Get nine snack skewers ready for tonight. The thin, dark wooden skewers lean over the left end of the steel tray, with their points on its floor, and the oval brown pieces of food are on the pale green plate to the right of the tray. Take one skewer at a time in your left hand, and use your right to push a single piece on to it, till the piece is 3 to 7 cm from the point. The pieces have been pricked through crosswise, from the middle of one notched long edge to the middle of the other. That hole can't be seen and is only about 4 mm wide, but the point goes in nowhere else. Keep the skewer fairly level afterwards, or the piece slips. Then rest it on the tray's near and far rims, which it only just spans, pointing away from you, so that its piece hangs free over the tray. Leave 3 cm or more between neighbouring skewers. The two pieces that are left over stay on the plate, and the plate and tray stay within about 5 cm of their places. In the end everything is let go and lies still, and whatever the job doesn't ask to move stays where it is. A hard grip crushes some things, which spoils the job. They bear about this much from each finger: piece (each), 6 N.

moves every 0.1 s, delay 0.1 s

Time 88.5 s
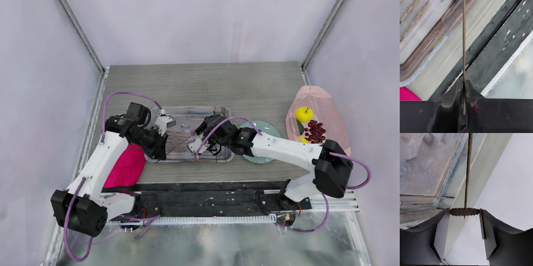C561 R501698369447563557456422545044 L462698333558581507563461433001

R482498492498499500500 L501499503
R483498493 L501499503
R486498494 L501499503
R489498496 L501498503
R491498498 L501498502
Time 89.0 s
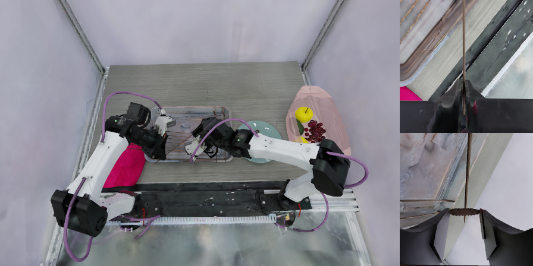C561 R499698367447563557457422546044 L462698334558581508564461433001

R491498498 L501498502
R491499498 L501499501
R493500498
R498503499 L500499497
R502504501 L499500495
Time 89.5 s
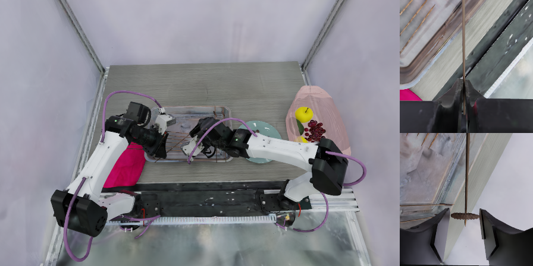C561 R496697366445563555456422545043 L463698336558581511564463433002

R502501502 L499500494
R501499503 L499500495
R501499502 L499500495
R500499502 L500499495
L500499497
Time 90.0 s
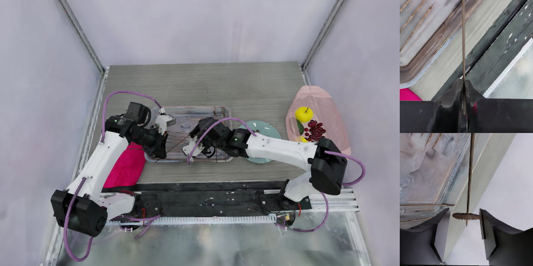C561 R496698366446564554455423546043 L462698335558581510565462434002

L500499498
hold
hold
L501499501
L501499501
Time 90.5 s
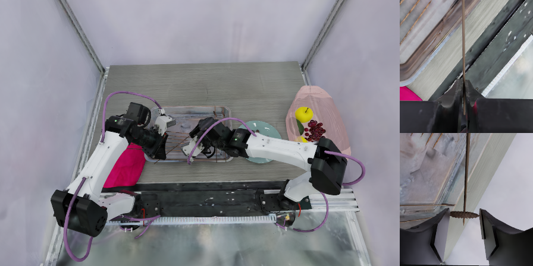C561 R496698366446564554455423546043 L462698334557581508564461434002

L501499501
L501499501
L501499501
L501498501
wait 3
R508500508
R516500516
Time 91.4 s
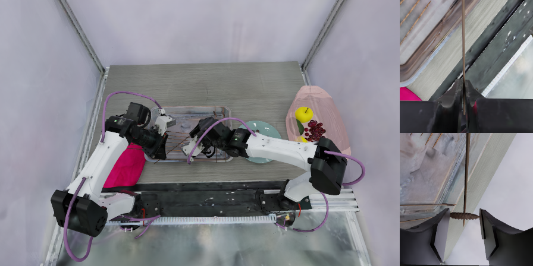C561 R496698366446564554455423546043 L462698334558581508564461434002

R525501523
R530501524
R530502520501497500500
R527502515501496500500
R519501508501495500500
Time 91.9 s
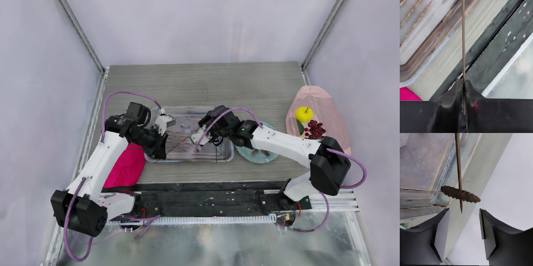C561 R506698378448564557458423549043 L462698334558581509564461434002

R510503506501495500500
R505506505500495500500
R503507505500496500500
R502509501500496499500
R499510497499497498500
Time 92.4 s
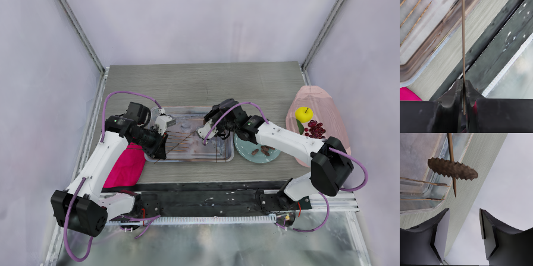C561 R510697383446562557459422547043 L462698334558581509564461434002

R496510492499497498500
R495510489498497498500
R494509488498498498500
R493509486499498498500
R493508486
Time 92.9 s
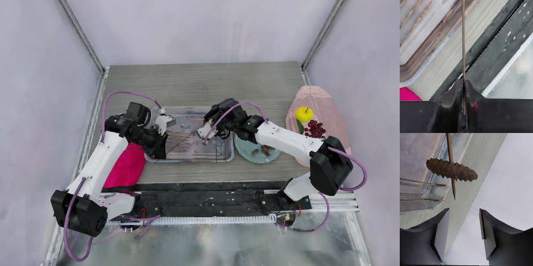C561 R509697383445562556458422546043 L462698334558581509564461434002

R495508488
R499508491
R501509493
R501508493
R501508493
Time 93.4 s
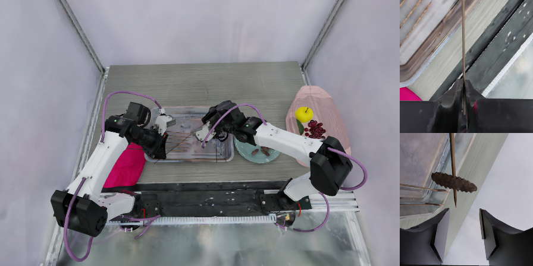C561 R507697381445562555457422545043 L462698334558581509564461434002

R501509493
R501509494
R502509494
R503508496
R503505497
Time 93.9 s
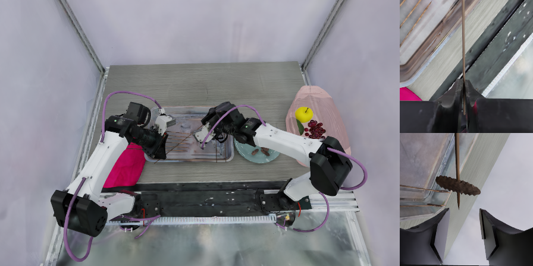C561 R506699380445563555456422546043 L462698334558581509564461434002

R501501499
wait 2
R499499498
R499498497
R498498496500499500500
R498498496
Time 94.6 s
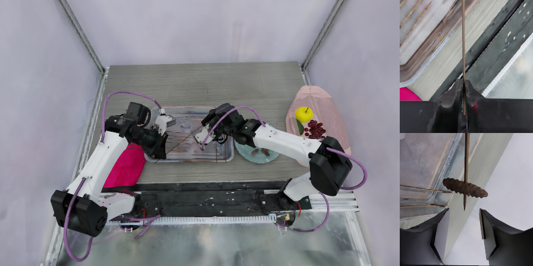C561 R506700379446564555456423546043 L462698334558581509564461434002

R499498496500499500500
R499498496
R499498496500498500500
R499498496
R498498494
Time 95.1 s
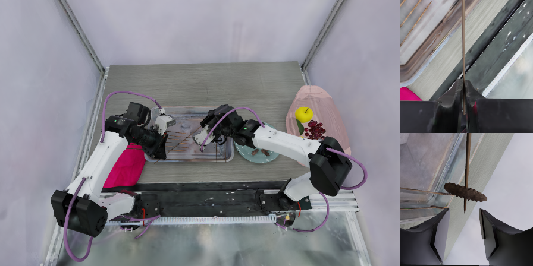C561 R505700378445564554455423546043 L462698334558581509564461434002

R496497493500498500500
R495497491500497500500
R496496492
R498497494
R498496494
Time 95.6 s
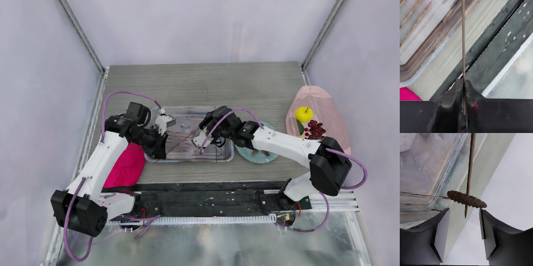C561 R503700376444564552454423544043 L462698334558581509564461434002

R497496494
R496496493
R496496493500501500500
R496496493
R495496494500503500500
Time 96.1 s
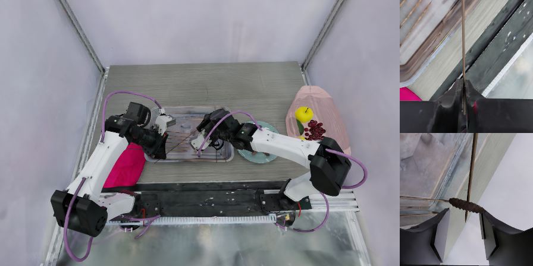C561 R501700373444564553454423544043 L462698334558581509564461434002

R495497495
R494497494
R492497494
R490497493
R488497492
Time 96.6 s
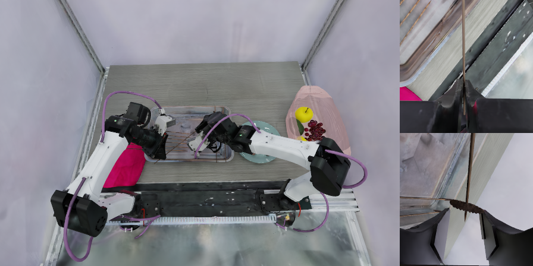C561 R501699372446563555455423545043 L462698334558581508564461434002

R487497492498500500500
R489497494
R490495496
R491493497
R491492498
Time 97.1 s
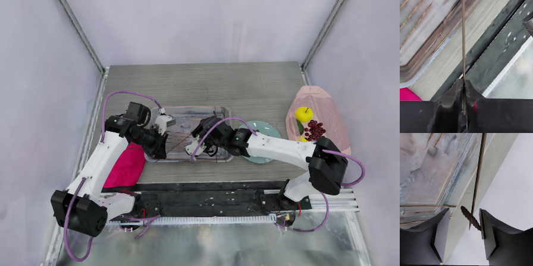C561 R497701368445564553455423546043 L462698335558581509564462433002

R492492499501502501500
R494492501
R496492503
R496492504
R496493505
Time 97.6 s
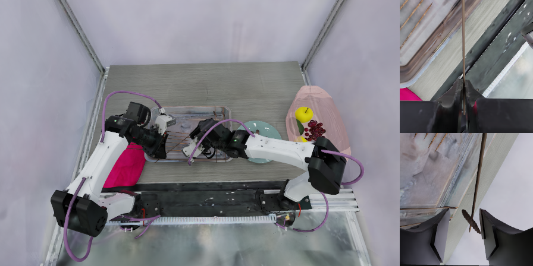C561 R496700366445564554455423546043 L462698335558581509564462433002

R496493504
R497493504
R498495502
R500498501
hold
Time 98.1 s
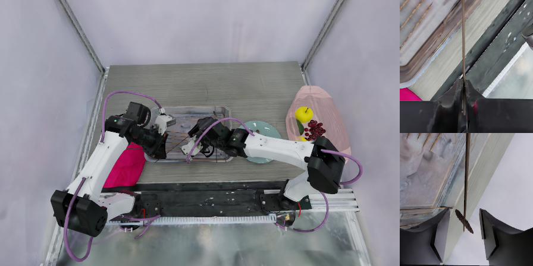C561 R494698367445563555456422546043 L462698335558581509564462433002

R501502500
hold
hold
hold
hold
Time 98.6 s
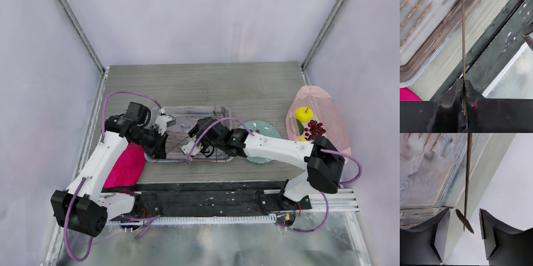C561 R495699367446564555456423546043 L462698334558581509564461433002

hold
R500499500500500500518
R500499500500500500518
R500499500500500500514
hold
hold
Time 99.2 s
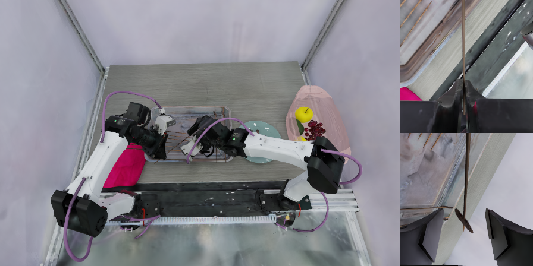C561 R495699367446564555456423546060 L462698334558581509564461433002

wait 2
R501500501502500502500
R501499501503500503500
R502499502509500508500
R503500502514500513500
R505500502518500516500
R502490503522500520500
R497479505525500524500
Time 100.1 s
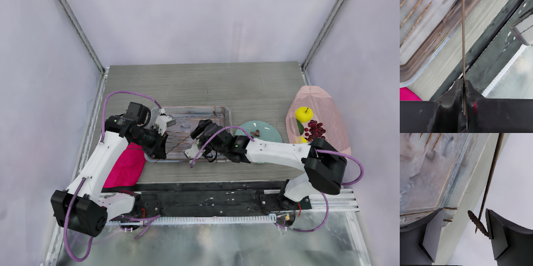C561 R497704367443556560461417540060 L462698334558581509564461433002

R496473505527500526500
R497472505527500526500
R498475504527500525500
R500480503526500524500
R503478501526499524500
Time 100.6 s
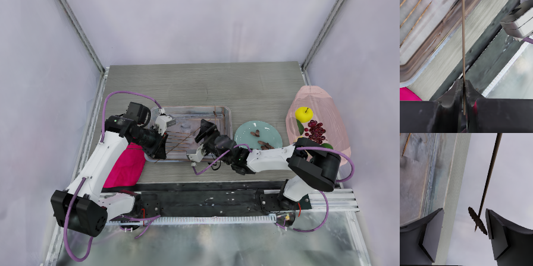C561 R496703369434525570482403518060 L462698334558581509564461433002

R504474500526499525500
R506469499523500523500
R507469497518500518500
R508470496513500513500
R509476495509500509500
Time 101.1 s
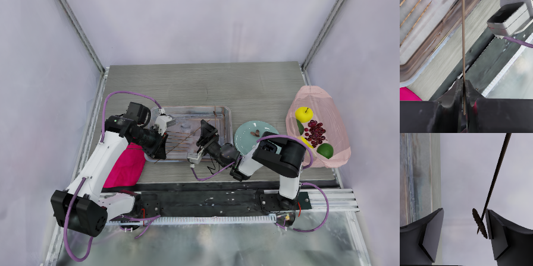C561 R495702371431497572502400497060 L462698334558581509564461434002

R508487495506500504500
R508494496504499502500
R507498496
R506498497
R504494498502500502500
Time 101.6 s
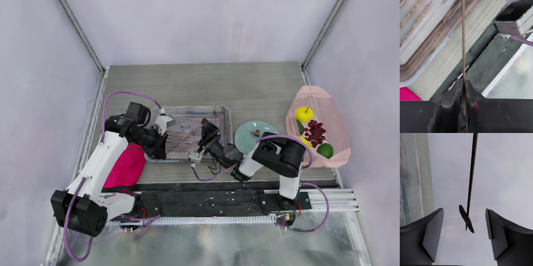C561 R496699370431491572505400493060 L462698334558581509564461434002

R503491499503500503500
R502490499502500504500
R501490499502500504500
R501489500502500505500
R501489500502500504500
R501489500502500504500
R501489499502500504500
R500489499502500504500
R501490499502500504500
R501490499502500504500
R501490499502500504500
R500490499502500504500
R500490499502500504500
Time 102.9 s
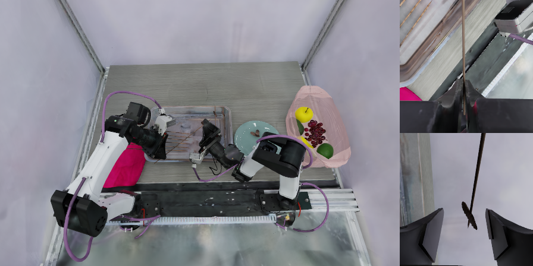C561 R497699370432492572504400493060 L462698334558581509564461434002

R500491499502500504500
R500492499502500504500
R500492500502500504500
R501492500502500504500
R501492500502500504500
R505492494498501505500
R511492489494503506500
R520494483487506507500
R525500478480508506500
R530517483473509502500
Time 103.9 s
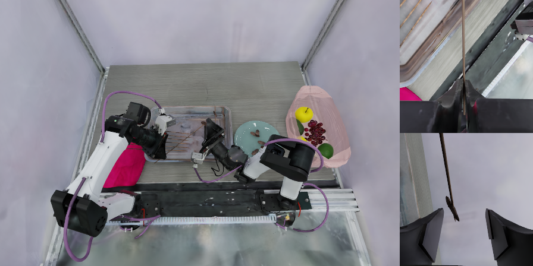C561 R500691366434485573516401494060 L462698334558581509564461433002

R532540490467510494500
R536562500462510486500
R525571502467507480500
R516573502474505477500
R509572502479503475500
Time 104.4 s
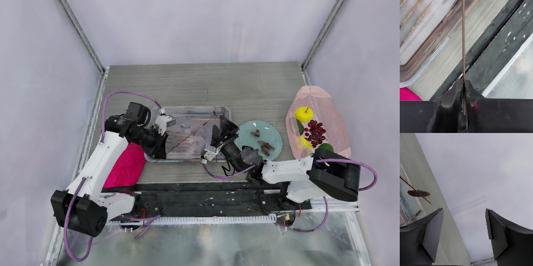C561 R510681362441486580538408512060 L462698334558581509564461433002

R519571503476504476500
R531566504471506480500 L500501500
R542561503466508483500 L501501500
R546560501463508485500 L507503503501496502499
R544566498460506485500 L513505506502492503499
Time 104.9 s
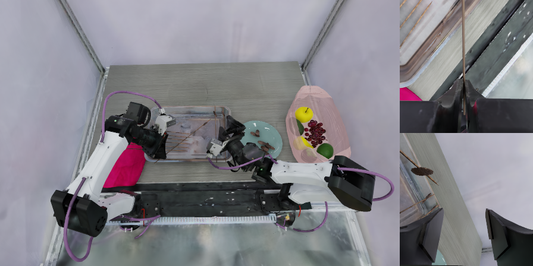C561 R518685364446500584540412526060 L462698334558581509564461434002

R543568497457505484500 L522510511504485506499
R543565495456505486500 L528514515505479509499
R544562492456504487500 L531519520506473511499
R545562488455504489500 L532519526507468512499
R546562484454503490500 L532521531508465512499
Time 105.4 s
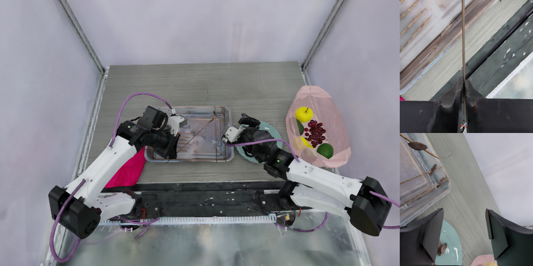C561 R533690369453523585547425546060 L474699336551584520573470439002

R545559480453503492500 L531523533508464512499
R544556477453503494500 L531521535510463512499
R543553473453502496500 L531515536512464511499
R542553471452502497500 L534509538515464510499
R541553468451502499500 L534507537515465509499
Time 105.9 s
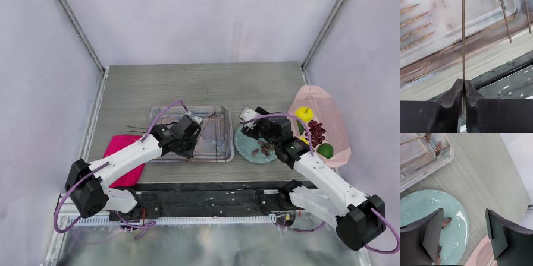C561 R550695374460545579555443561060 L488708342528589536592486464002

R538552465450502501500 L529510534514467509499
R536548462450501503500 L524513530513469509499
R534544460451501504500 L512520521510475509499
R529540458453500505500 L503524514507481508499
R518535455459499505500 L494521508505487507499
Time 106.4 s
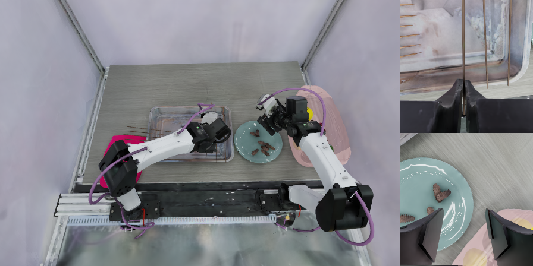C561 R567702377465568565565467569060 L503714350508586550600496492002

R510531453463498506500 L493518507504491505499
R505527453466497506500 L494517505503494504499
R505524455467498506500 L494519504503496505499
R504521457469499506500 L493521503502497506499
R498519456472498505500 L491522501501497506499
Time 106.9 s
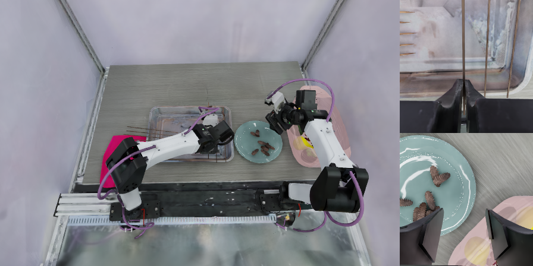C561 R575706377465577553567481571060 L504719351504586550600497499002

R495518456475497505500 L492520501501498506499
R492517456476497505500 L492520500500498505499
R492516458477497505500 L492517501500498505499
R493516458477498505500 L492518500499498505499
R493516459477498505500 L492518499499498505499
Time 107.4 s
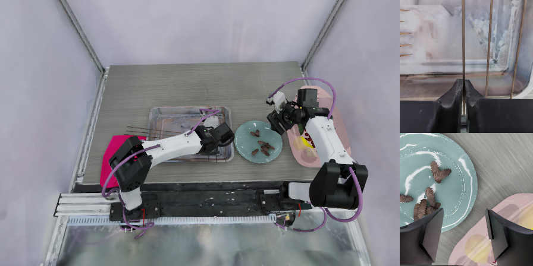C561 R575707376464579550567484572060 L504722351503587549600497499002

R494515459478499504500 L492517498499498505499
R494514460479499503500 L492515498500498505499
R495513462481499503500 L491513498500498505499
R496512465483500502500 L491512499500498505499
R497511469485500502500 L490512499500498505499
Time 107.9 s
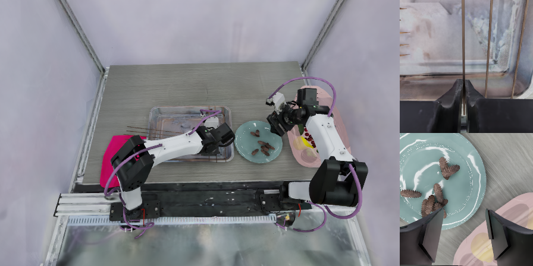C561 R574708373461581544566491574060 L504724351503587548600498499002

R497509473487500501500 L490512499500498505499
R498508477489500501500 L491510499500499504499
R498506482491500501500 L493506501501499503499
R499504486494500500500 L493504500501499503499
R499503491496500500500 L494503500501499503499
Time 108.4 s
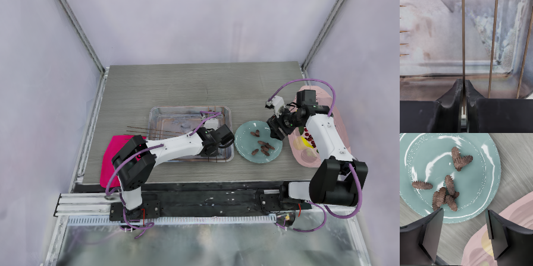C561 R574710368460584536566499575060 L504726350501588548600499499001

R500502495 L494502500500499503499
R500501498 L496500500
L497499500
L498499499
L499498499
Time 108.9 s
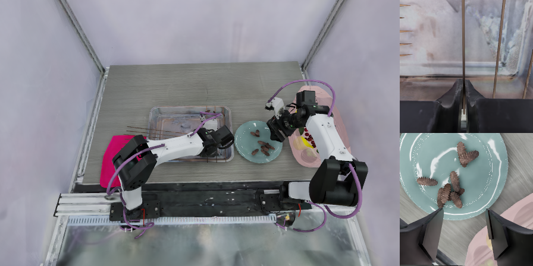C561 R574711366460585533566502575060 L502727350499587548600501500002

L501498500
L501498500
L502498500
L502498500
L502498500
L502498501
L502498501
L503498501
L503498501
L503498501
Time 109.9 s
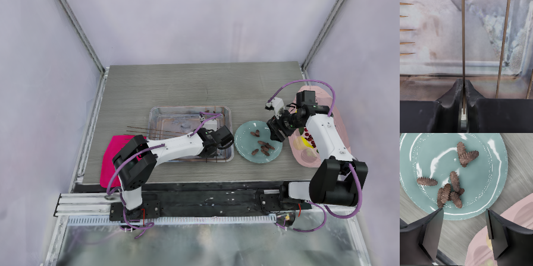C561 R574711366460585533566502575060 L501727350497588548600503501002

L503498501
L503498501
L503498501
L503499501
L502499501
L502499500
hold
L502499501
hold
